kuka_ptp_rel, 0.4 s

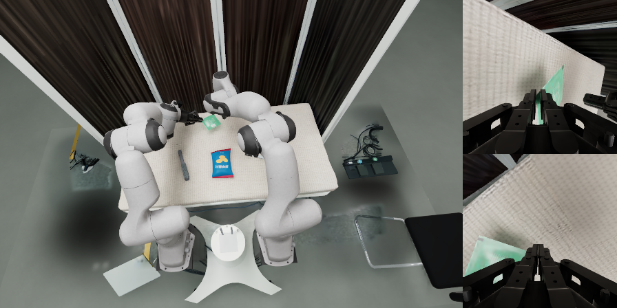R joints 12 43 9 -85 -8 127 12, 677 -20 101, 0 0 -100, -56 -83 1, 1. L joints 13 42 -13 -102 -64 134 -7, 679 132 75, 21 -74 -64, 18 -62 77, 6. Camera -180 -47 1235, 47 0 -89, -5 -100 -2

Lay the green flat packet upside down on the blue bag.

R: PTP_REL {A1 -1.36, A2 -1.23, A3 1.06, A4 -0.79, A5 2.68, A6 -1.25, A7 0.19}
R: GRIP(0.0)
L: PTP_REL {A1 0.63, A2 -2.35, A3 -0.90, A4 -3.02, A5 -1.71, A6 1.80, A7 4.73}
L: GRIP(0.3)
